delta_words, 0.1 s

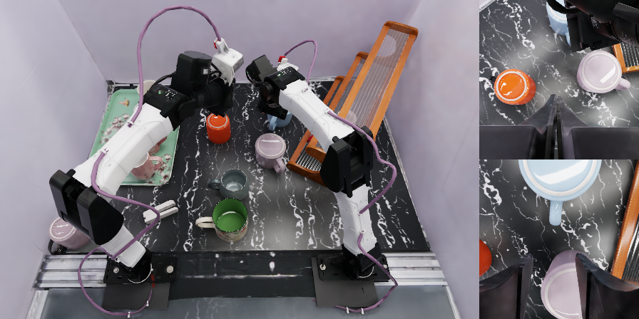R 107 696 589, 22 79 57, 92 2 -39, 46. L -28 567 516, 56 52 65, 77 -2 -64, 0. Camera 852, -1 86 51, 100 1 0

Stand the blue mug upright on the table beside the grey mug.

R right 10 down 26 away 27 tipaway 1 cw 7 tipright 3 open 1 L left 8 down 2 near 1 ccw 1 tipleft 1
